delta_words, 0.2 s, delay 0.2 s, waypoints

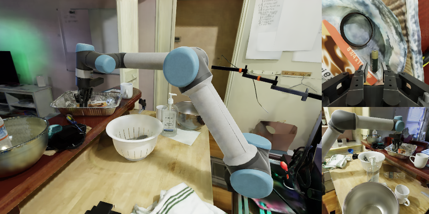R -391 320 781, -17 99 2, -13 0 -99, 26. Camera 529, 1 37 93, 100 -4 0

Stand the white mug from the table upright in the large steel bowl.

R up 17 cw 1 open 10
